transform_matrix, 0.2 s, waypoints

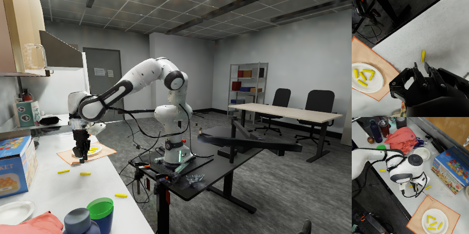R 556 -89 207, 1 0 -100, 68 74 1, 31. Camera 811 850 612, -68 -70 -21, -71 70 0
matrix: -0.737 0.675 0.015 0.556 0.675 0.738 -0.003 -0.089 -0.012 0.008 -1.000 0.207; gripper: 0.031

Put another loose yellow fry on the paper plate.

matrix: -0.717 0.697 0.000 0.560 0.697 0.717 -0.003 -0.074 -0.002 -0.002 -1.000 0.205
